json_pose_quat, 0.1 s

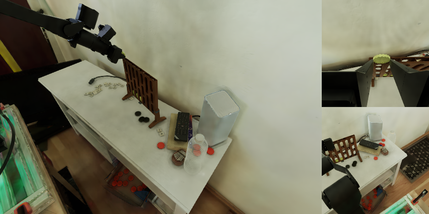R 538 34 273, 78 -9 -62, -12 -99 0, 29. Camera 188 -573 586, 51 52 -69, 71 -71 0
{"arm": {"position": [0.538, 0.034, 0.273], "rotation": [0.027, 0.898, -0.051, 0.436], "gripper": 0.029}}

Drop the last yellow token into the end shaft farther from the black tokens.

{"arm": {"position": [0.539, 0.034, 0.271], "rotation": [0.029, 0.899, -0.051, 0.433], "gripper": 0.025}}
